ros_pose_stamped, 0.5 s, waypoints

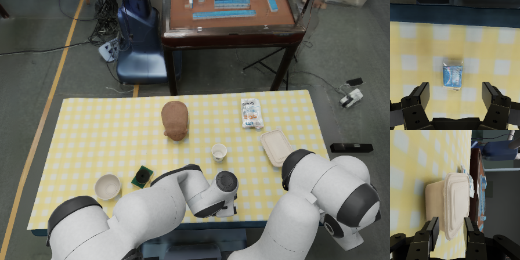R 354 -520 83, 91 30 -28, 28 4 96, 29. L 270 -151 90, 1 0 -100, -1 100 0, 61. Camera 79 -49 1147, 45 -2 -89, -7 -100 -1
right_pose: {position: {x: 0.3536, y: -0.5200, z: 0.0834}, orientation: {x: 0.484, y: 0.638, z: 0.494, w: 0.339}}
right_gripper: {position: 0.0295}
left_pose: {position: {x: 0.2695, y: -0.1511, z: 0.0901}, orientation: {x: -0.006, y: 1.000, z: 0.001, w: 0.005}}
left_gripper: {position: 0.0611}

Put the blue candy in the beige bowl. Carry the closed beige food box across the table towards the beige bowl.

right_pose: {position: {x: 0.3591, y: -0.5276, z: 0.0881}, orientation: {x: 0.475, y: 0.634, z: 0.490, w: 0.363}}
right_gripper: {position: 0.0294}
left_pose: {position: {x: 0.2751, y: -0.1590, z: 0.0861}, orientation: {x: -0.017, y: 1.000, z: 0.001, w: -0.002}}
left_gripper: {position: 0.0610}
